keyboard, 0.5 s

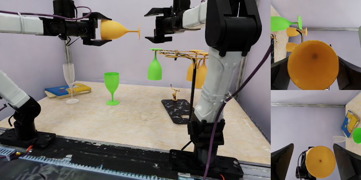R 60 -1 874, -45 4 89, 6 100 -2, 86. L -123 15 847, 63 4 78, 4 -100 1, 82. Camera 403, 0 33 94, 100 0 0

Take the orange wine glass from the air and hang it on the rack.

R> r1 s2 j1 L> r1 x11
